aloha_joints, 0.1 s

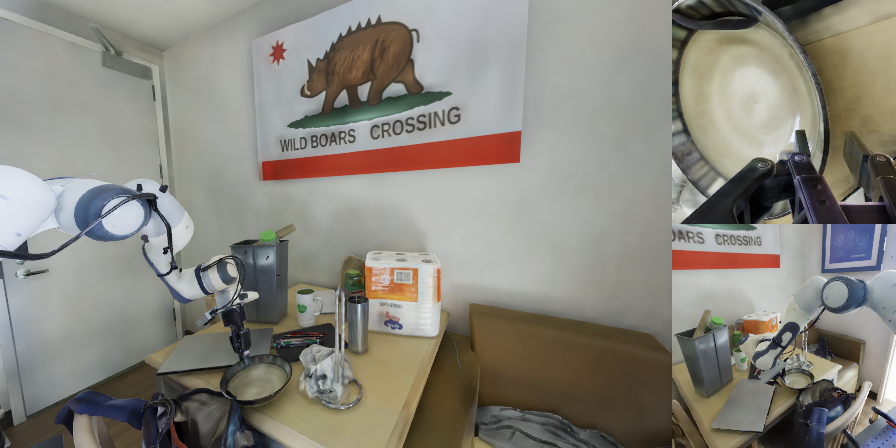R joints 14 48 11 -91 -39 115 52, 600 142 54, -6 -50 -86, 11 86 -51, 31. Camera 212 -604 569, 74 66 -11, 67 -74 -2
[0.236, 0.831, 0.186, -1.595, -0.679, 2.013, 0.903, 0.35]

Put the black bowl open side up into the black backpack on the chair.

[0.225, 0.833, 0.184, -1.617, -0.679, 2.033, 0.906, 0.00]
